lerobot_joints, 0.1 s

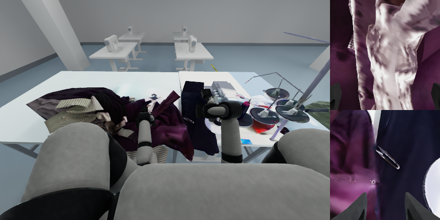R joints 15 5 -7 -149 18 89 19, 489 -143 276, 70 6 -71, 7 -100 -1, 37. L joints 7 -11 5 -99 -15 61 0, 564 201 67, 52 11 -85, 14 -99 -4, 89. Torso joints 652. Base. Camera 64 57 706, 71 0 -70, 0 -100 0
{"right_j1.pos": 14.7, "right_j2.pos": 4.8, "right_j3.pos": -6.5, "right_j4.pos": -149.1, "right_j5.pos": 18.4, "right_j6.pos": 89.3, "right_j7.pos": 19.2, "right_grip.pos": 41, "left_j1.pos": 7.5, "left_j2.pos": -10.9, "left_j3.pos": 5.1, "left_j4.pos": -98.5, "left_j5.pos": -14.5, "left_j6.pos": 61.3, "left_j7.pos": 0.1, "left_grip.pos": 99, "t1.pos": 651.6, "forward.pos": 0.0, "left.pos": 0.0, "turn_left.pos": 0.0}

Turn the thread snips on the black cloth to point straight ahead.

{"right_j1.pos": 14.7, "right_j2.pos": 4.8, "right_j3.pos": -6.5, "right_j4.pos": -149.1, "right_j5.pos": 18.4, "right_j6.pos": 89.3, "right_j7.pos": 19.2, "right_grip.pos": 40, "left_j1.pos": 9.9, "left_j2.pos": -8.4, "left_j3.pos": 2.8, "left_j4.pos": -109.0, "left_j5.pos": -14.9, "left_j6.pos": 67.8, "left_j7.pos": -3.0, "left_grip.pos": 100, "t1.pos": 651.6, "forward.pos": -0.2, "left.pos": -0.2, "turn_left.pos": 0.0}
